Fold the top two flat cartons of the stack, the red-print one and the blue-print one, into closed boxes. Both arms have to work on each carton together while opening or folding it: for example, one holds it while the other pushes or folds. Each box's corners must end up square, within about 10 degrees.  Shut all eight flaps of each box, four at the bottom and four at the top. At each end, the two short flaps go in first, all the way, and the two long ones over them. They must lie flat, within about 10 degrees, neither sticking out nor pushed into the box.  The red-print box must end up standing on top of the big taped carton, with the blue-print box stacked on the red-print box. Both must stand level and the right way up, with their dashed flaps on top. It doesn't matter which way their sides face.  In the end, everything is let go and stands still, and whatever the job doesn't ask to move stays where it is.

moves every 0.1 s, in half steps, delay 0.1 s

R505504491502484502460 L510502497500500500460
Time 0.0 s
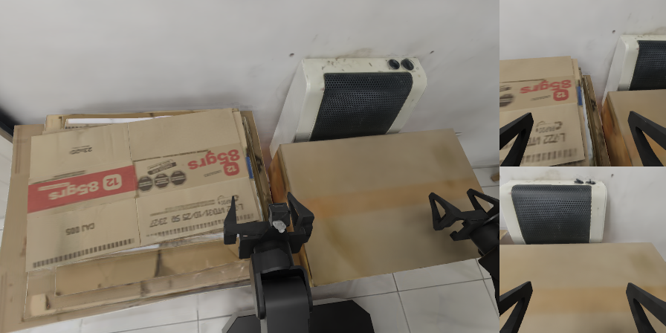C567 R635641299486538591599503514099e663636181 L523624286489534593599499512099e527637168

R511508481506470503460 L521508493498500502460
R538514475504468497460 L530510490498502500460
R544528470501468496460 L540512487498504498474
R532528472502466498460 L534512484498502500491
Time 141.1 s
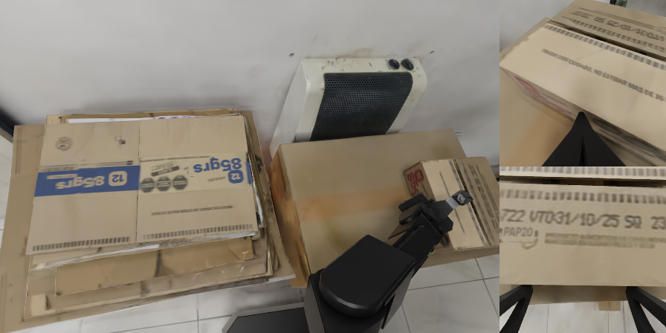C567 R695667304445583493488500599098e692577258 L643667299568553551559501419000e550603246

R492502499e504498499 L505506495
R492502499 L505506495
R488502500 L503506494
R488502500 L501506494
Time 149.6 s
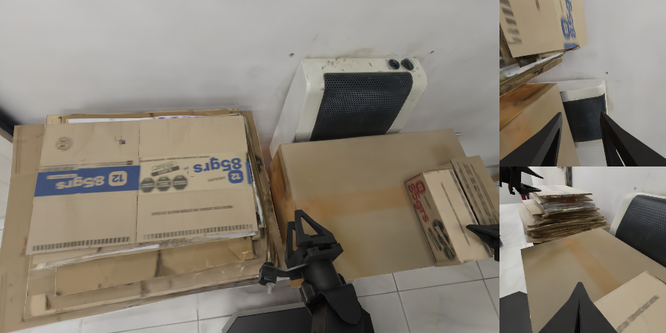C567 R646648281408521534535500594000e721585218 L540634279474531591509407535039e520635169

R500494500 L468522486494482481500
R500494500 L478522487494486483500
L490522487495492489500
L496524485495494491500
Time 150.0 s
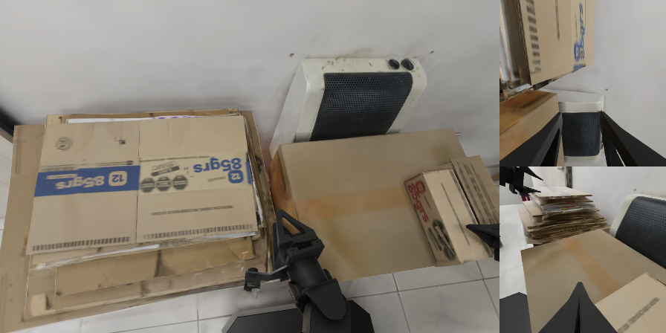C567 R646647281408521534534500594000e721585218 L532635279467534588495406535039e524636167

L496526485493494491500
L494526485493492491500
L496522487495492491500
L498522488495494489500
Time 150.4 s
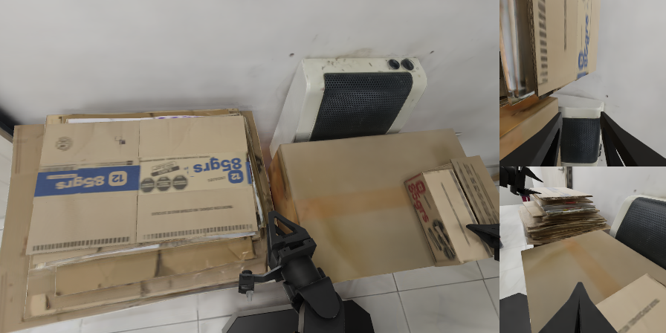C567 R645647281408520534534500594000e721585218 L529636278465536586491407535039e525636166

L496524487493494489500
L496522487495494491500
L504520488495498495500
L510518487495500495500
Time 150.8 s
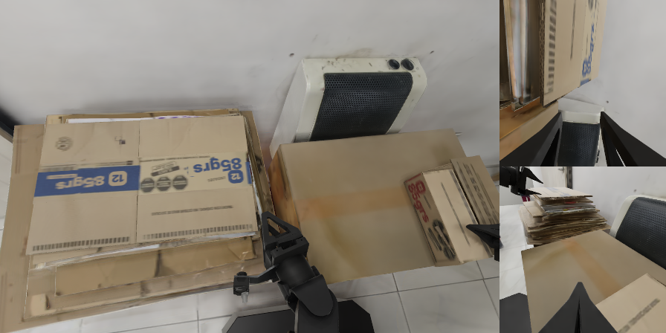C567 R645647281408521534534500594000e721585218 L527637278463538585486408536039e527636166

L512516489
L510514489
L510514489
L512514489
L510512489
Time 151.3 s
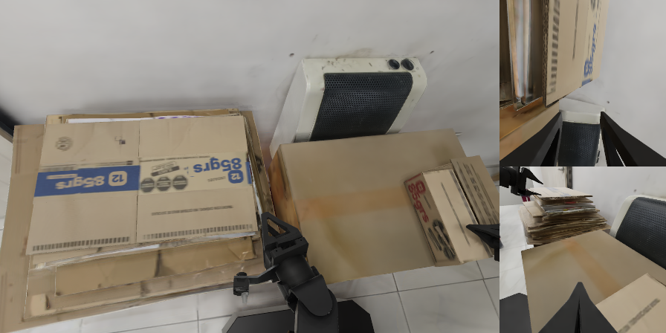C567 R645647281408520534534500594000e721585218 L527638278463539584485408536039e527636165

L505506495
L502502498
hold
hold
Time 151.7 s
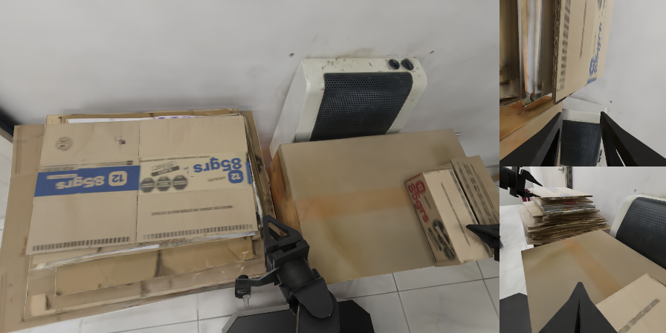C567 R645647281408520534534500594000e721585218 L528639277464541584484409537039e527636163

L487512488504506503500
L471528476508512503500
L460544468509514509500
L455546472512512514500
L471528502513512512500
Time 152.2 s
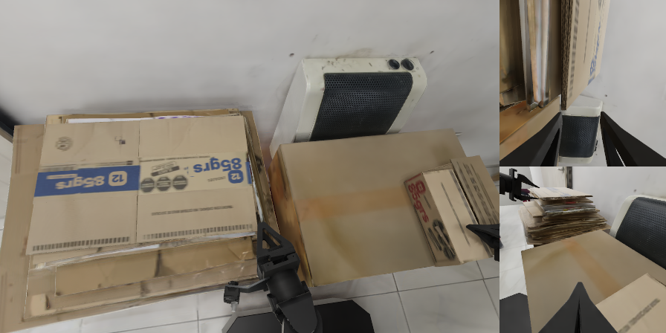C567 R645647281408520534534500594000e721585218 L525642274471531590487405529039e522634157

L479520519507512509500
L482508530507512507500
L486498528507508507500
L489482523505504505500
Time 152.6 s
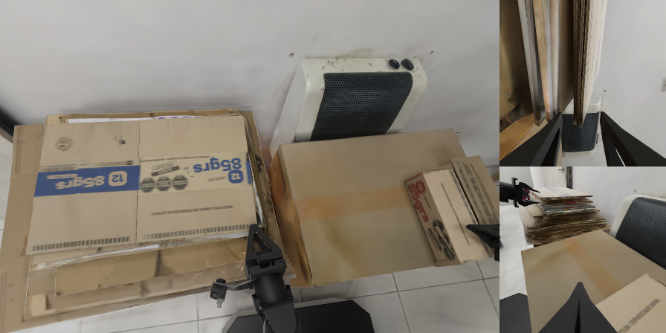C567 R645647281408520534534500594000e721585218 L522646275476525594492403524039e517632154

L494474515
L493466519503502504500
L493460525507502505500
L495462524508502503500
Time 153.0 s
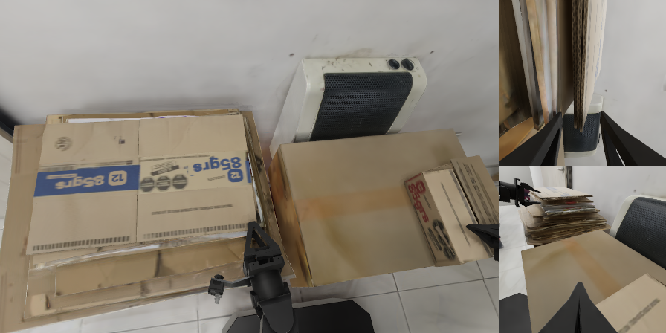C567 R645647281408520534534500594000e721585218 L522646276477526594493403525039e516632156

L494468517506500503500
L494472513506500503500
L496474514508502503500
L498474514508502503500
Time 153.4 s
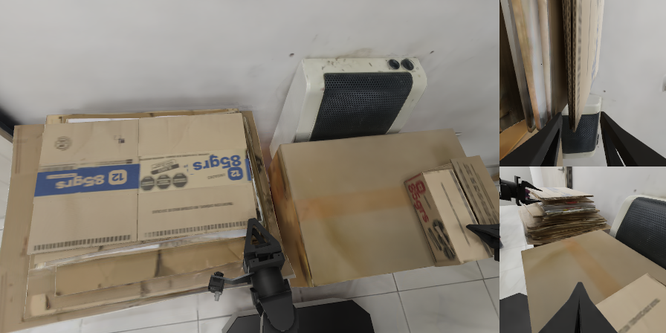C567 R645647281408520534534500594000e721585218 L521645277477526594493403525039e516632157

L496478512506502503500
L495480509
L497484508
L499492504
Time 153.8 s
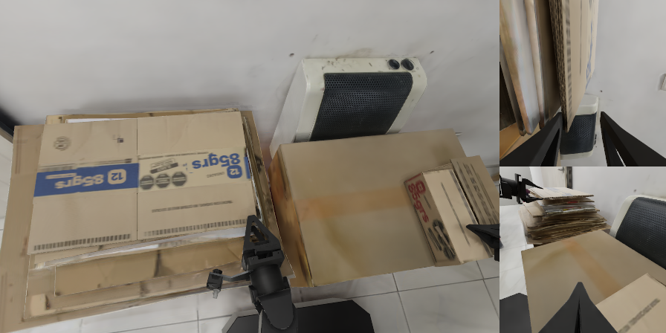C567 R645647281408520534534500594000e721585218 L521642278477524594494403523039e515632158

hold
hold
L500504498500500502461
L501508496502500502461
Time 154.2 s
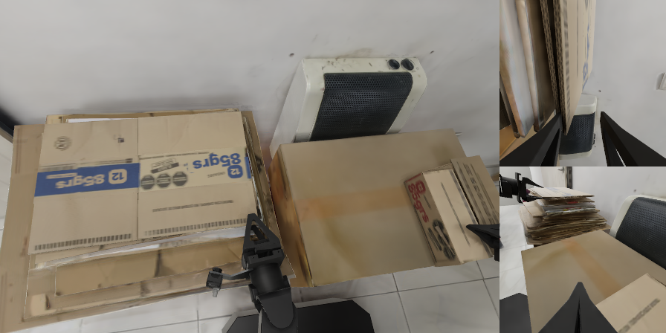C567 R645647281408520534534500594000e721585218 L521642279477523595494403522033e515632158

L501514494501500504475
L501524492497500504495
L501528492
L499522492
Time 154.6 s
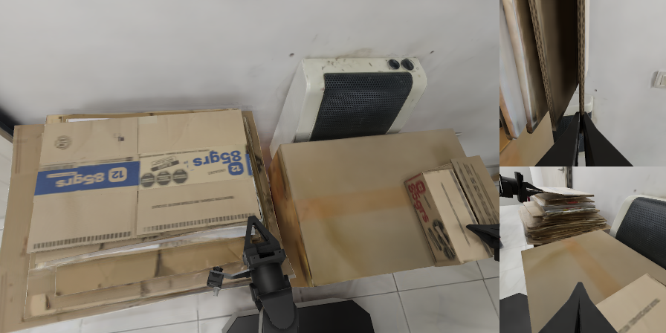C567 R645647281408520534534500594000e721585218 L521640279477519595496402519004e515632158

L499520492
L499520492
L499520492
L499520492
L499518492
L501516492
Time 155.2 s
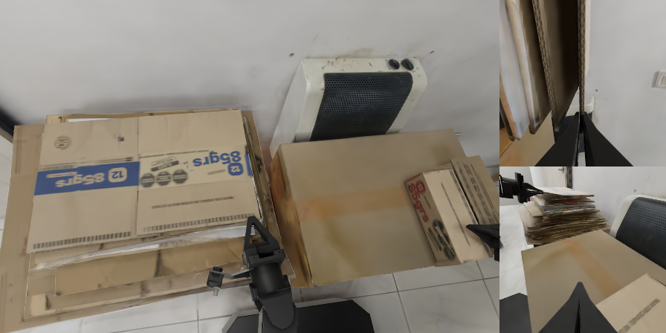C567 R645647281408520534534500594000e721585218 L521641279477519595496402519004e515632158

L501512494
L501508496
L500506498
L502506498
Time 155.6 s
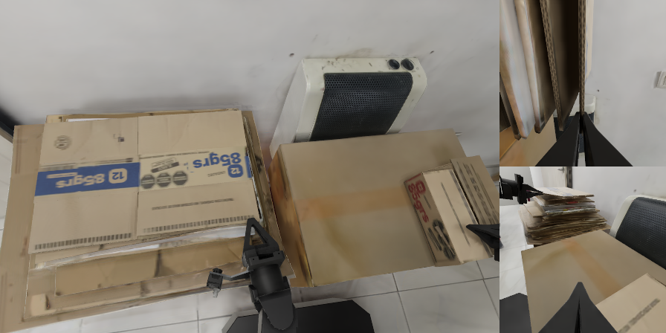C567 R645647281408520534534500594000e721585218 L521642279477520595496402520004e515632158

L500504498
L502504498
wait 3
L500502500500500500538
L500502500500500500538
L500498500500500500529
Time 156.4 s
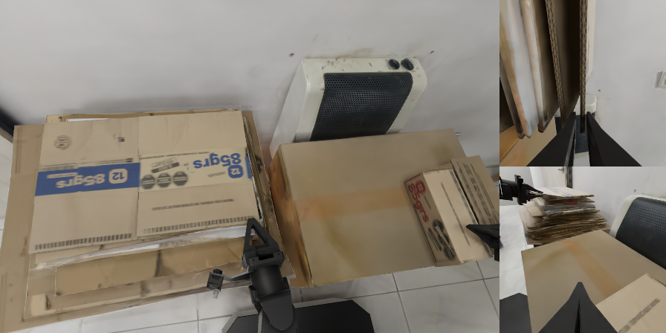C567 R645647281408520534534500594000e721585218 L521643278477521595496402521021e515632157

L499490504502500500509
L499492504
L499492504
L499492504
L505484476
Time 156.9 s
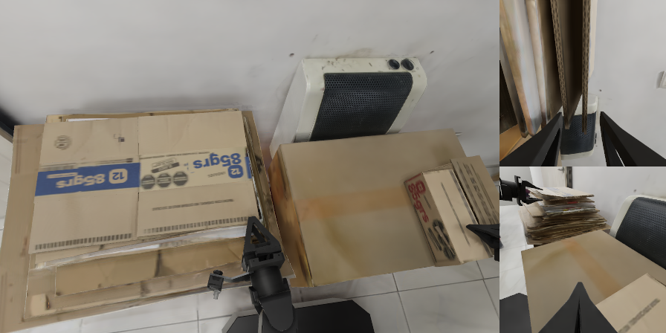C567 R645647281408520534534500594000e721585218 L521644278477521595496402521038e515631156

L511476447
L518470424
L511478447
L475480478502498502500
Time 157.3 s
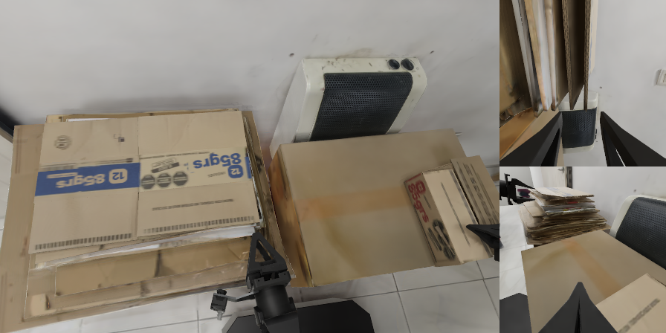C567 R645647281408520534534500594000e721585218 L523642269477523595495403523039e515630149

L438484496502494502500
L424484496499492504500
L424488494499492504500
L426490494500494502500
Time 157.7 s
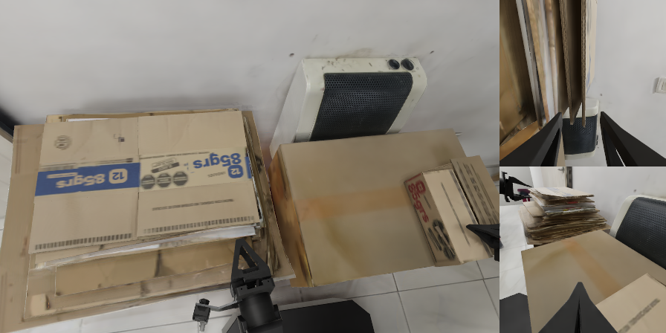C567 R645647281408520534534500594000e721585218 L514641266473524593496403524039e511627146

L426494492497494504500
L423500490496492503500
L423508488494492501500
L425508486494492501500
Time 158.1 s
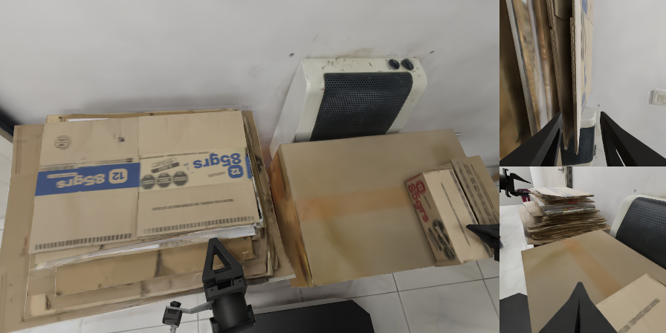C567 R645647281408520534534500594000e721585218 L501639266470524592496403524039e505624145

L423506486494492503500
L425508486494492503500e493492491
L427508486494492503500e499496494
L449506489498492502500
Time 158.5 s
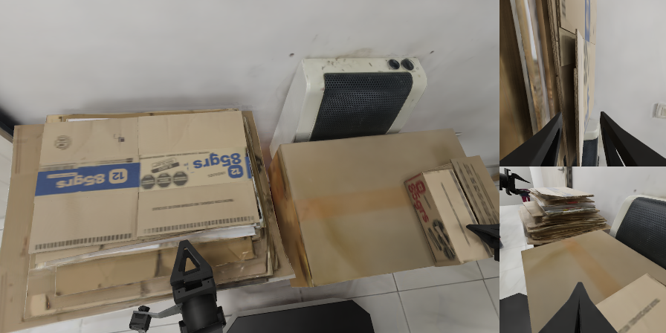C567 R645647281408520534534500594000e721585218 L488639264467527590496404528039e502622144

L462504495498494500500
L464504495
L460500497498494502500
L462498497e508506503
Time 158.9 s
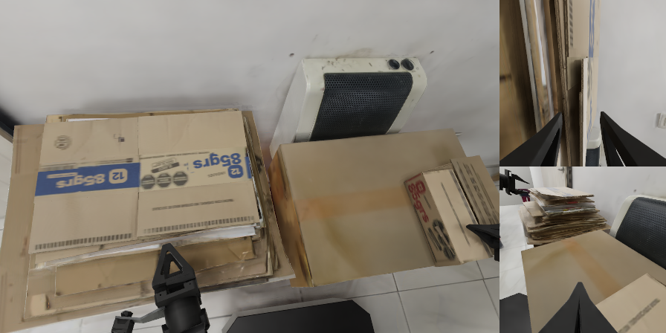C567 R645647281408520534534500594000e721585218 L481640263464529589495405530039e502622143

L472498498e516510504
L472494500502494500500
L481498504
L481496506
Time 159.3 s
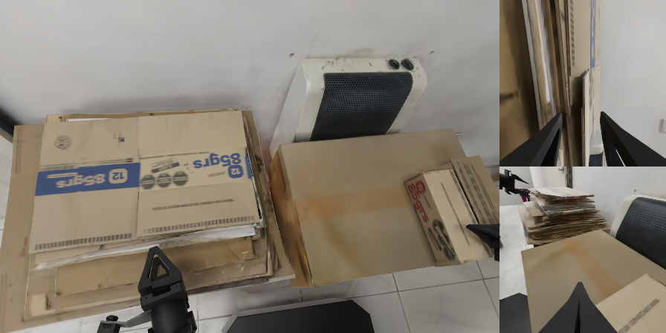C567 R645647281408520534534500594000e721585218 L476641261463531587496405532039e502621143

L477494503
L481494506502496500500e511510510
L485492506e513512510
L491490507
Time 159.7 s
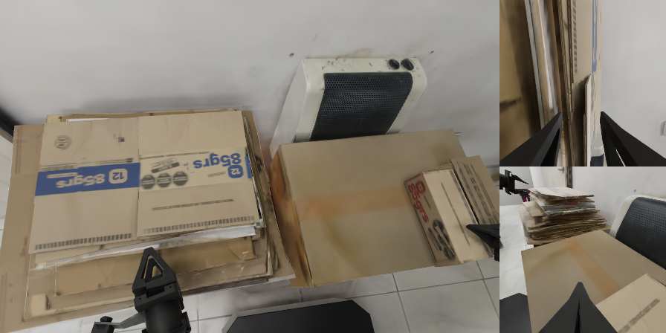C567 R645647281408520534534500594000e721585218 L474641261462531587496405532039e502622143

L499496506
L497498506
L497496506
L497498504
L498498502
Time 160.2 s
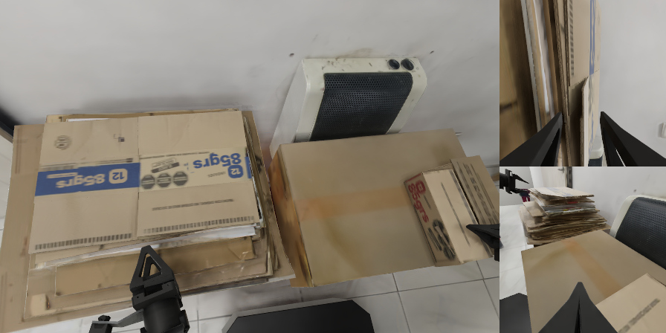C567 R645647281408520534534500594000e721585218 L473640262461530587495405531039e503622144

hold
hold
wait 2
L499500524502498500500
L498500546504494501500
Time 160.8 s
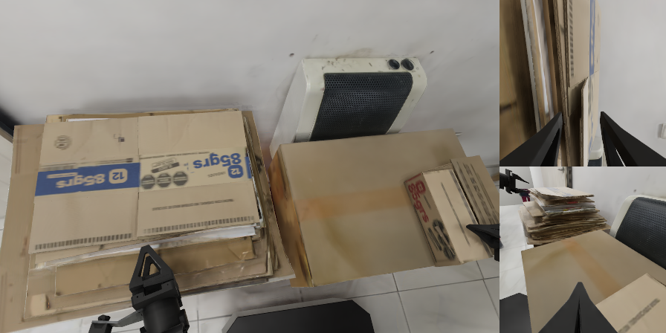C567 R645647281408520534534500594000e721585218 L473640262461530587495405531039e503623145

L495498554506496501500
L498504542504500499500
L490508527502500500500
L490502527
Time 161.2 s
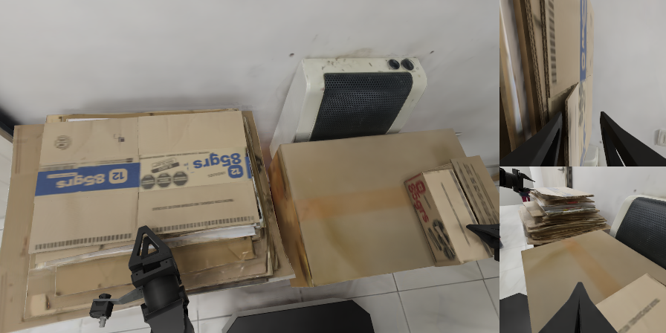C567 R645647281408520534534500594000e721585218 L471639271458526587495404526039e503626153

L495496522
L495496520
L496504516
L496504518
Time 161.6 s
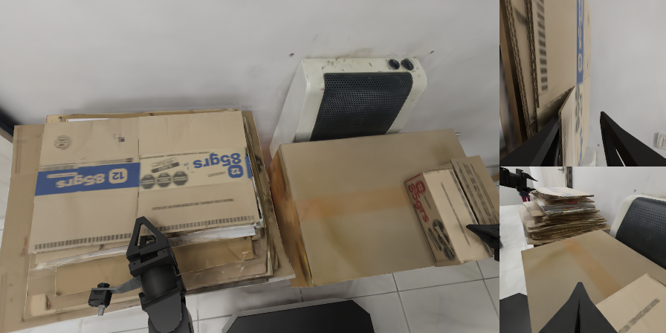C567 R645647281408520534534500594000e721585218 L469639275458525587494403525039e503626157

L496500516
L496500514
L494500515
L494500513
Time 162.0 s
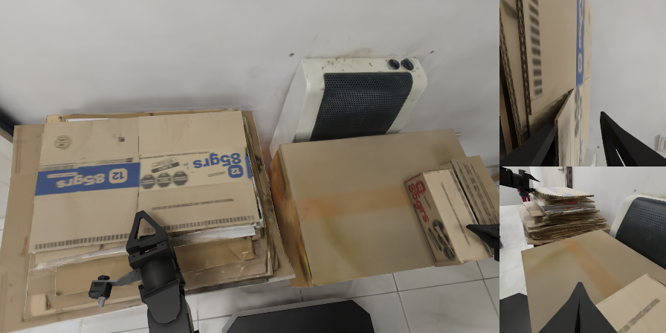C567 R645647281408520534534500594000e721585218 L469639277458525587494403525039e502627160

L495500507
hold
hold
hold
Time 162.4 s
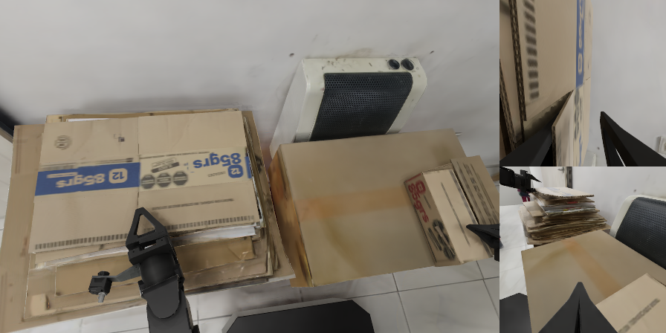C567 R645647281408520534534500594000e721585218 L468640279458526587493403525039e502627161

L498506500502502502461
L498512500504502503461
L501522496502500500475
L505526495502500500495
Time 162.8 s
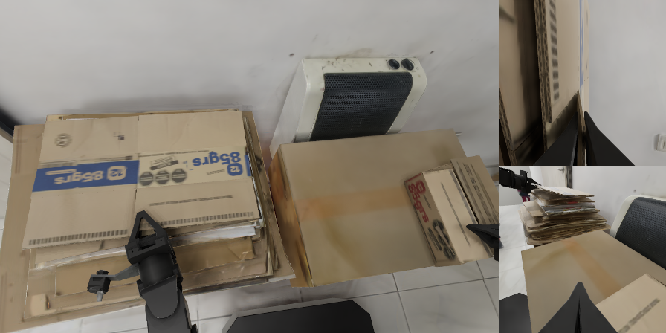C567 R645647281408520534534500594000e721585218 L468640279458523588496403523004e502627161

L505524495502500500500
L505530495502500498500
L507526495
L507522493
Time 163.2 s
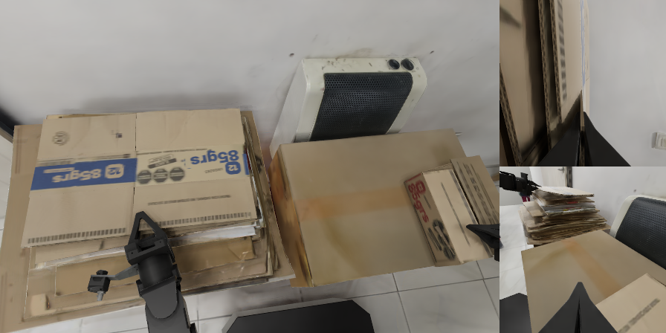C567 R645647281408520534534500594000e721585218 L467642279458519589497402520002e502627161

L507512493
L507508495
L507506495
L507508495
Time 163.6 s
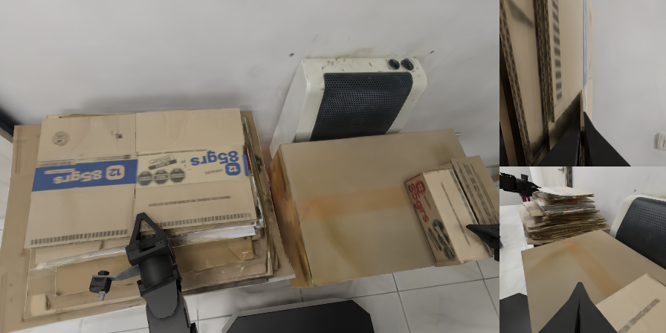C567 R645647281408520534534500594000e721585218 L467643279458520588497402520002e503627161

L506506497
L506506497
L504506497
L504504497
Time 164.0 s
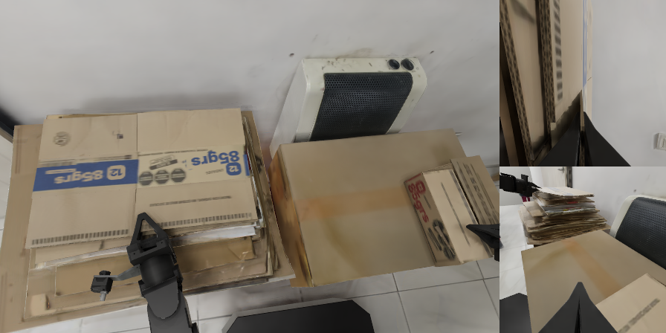C567 R645647281408520534534500594000e721585218 L467643279458520589496402520002e503627161

L503502496
hold
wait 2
L498474500496500499499
L498448500492500499499
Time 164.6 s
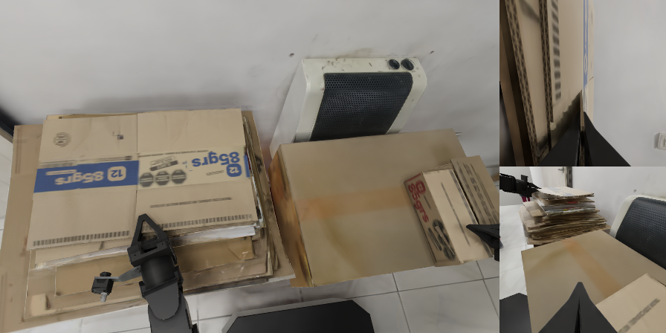C567 R645647281408520534534500594000e721585218 L468644279458521588496402521002e503627161

L486408500
L473380502
L453358502509500507499
L441352502511500508499
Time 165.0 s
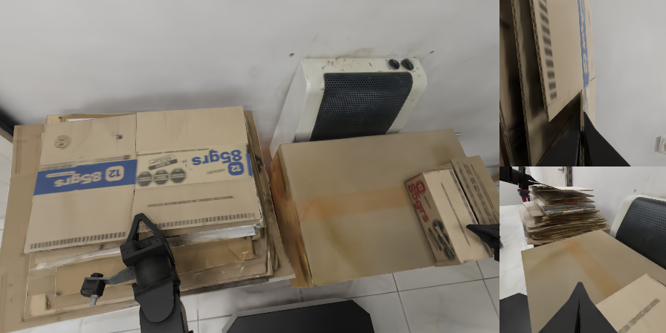C567 R645647281408520534534500594000e721585218 L467634277459529587493405529002e499625160

L429356503511500508499e460478527
L421358503511500508499e463480533
L409370498511496506499
L402382495509498507499
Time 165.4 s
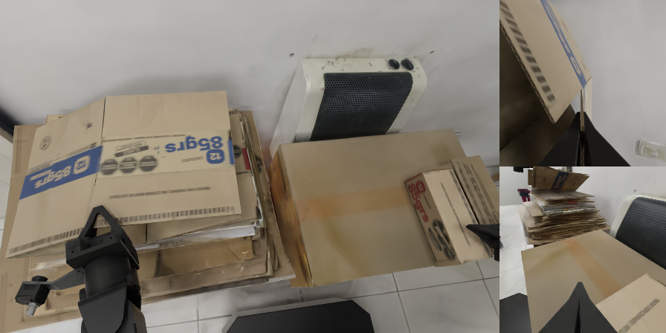C567 R645647281408520534534500594000e721585218 L455615275460528587493404528002e492621163

L402404493507496507499
L410432494506496503499e472480529
L424456494e486492528
L440462496506492499499
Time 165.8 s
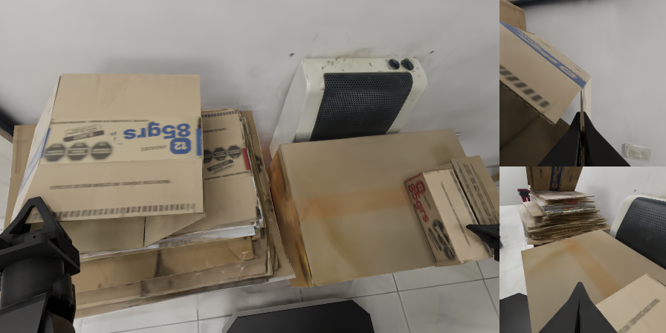C567 R645647281408520534534500594000e721585218 L440601274461525588497403526002e484614164

L452474496
L452476496
L445476493
L450482495e491492519
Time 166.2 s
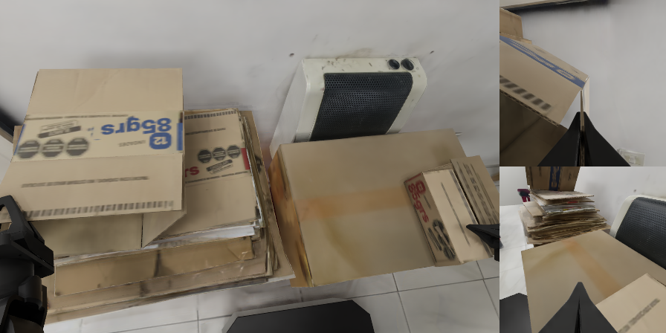C567 R645647281408520534534500594000e721585218 L434598273460524589496403524002e482613166

L458486496e495498520
L462486497502494498499
L470488496
L468490498
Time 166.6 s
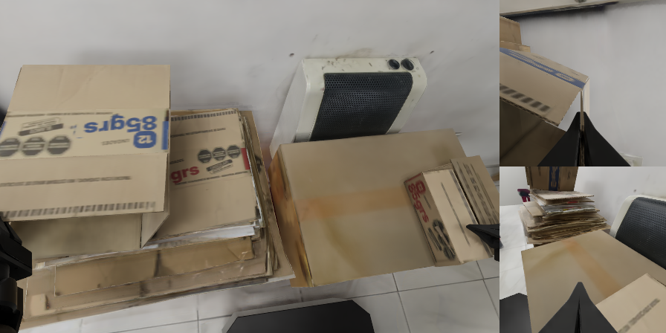C567 R645647281408520534534500594000e721585218 L430597272460523589496403524002e481612168

L466492497
L466492495
L472494496
L478496497
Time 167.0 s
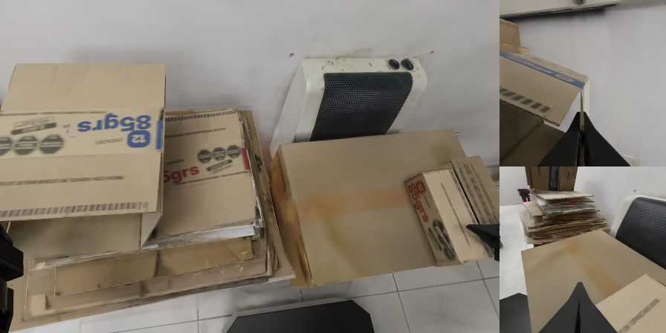C567 R645647281408520534534500594000e721585218 L428596272460523589497403524002e480611168

L482496498
L482496498
L482496498
L482496498
L486498498
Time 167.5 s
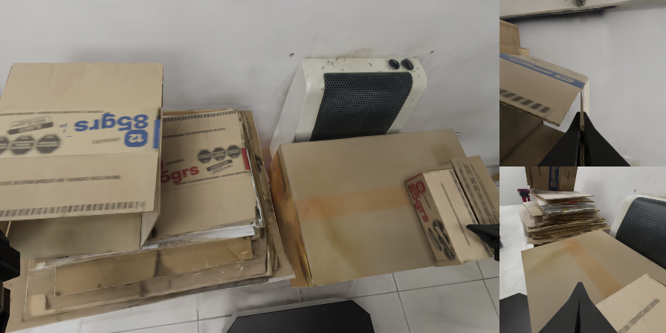C567 R645647281408520534534500594000e721585218 L427596272460523589496403524002e480611168

L492500499
hold
hold
hold
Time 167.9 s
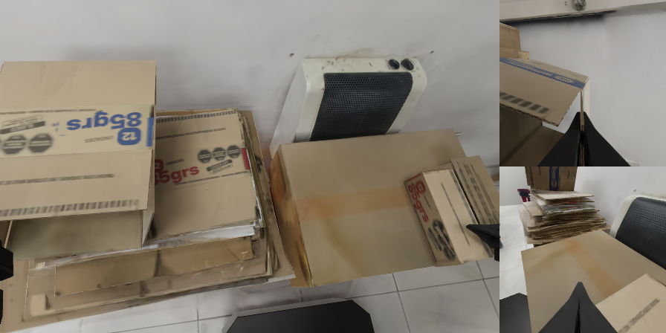C567 R645647281408520534534500594000e721585218 L425595272458523588496403523002e479610169

hold
L494470529496500499499
L490440559492500499499
L489420583
L490410585503504504499
L494402578506504503499
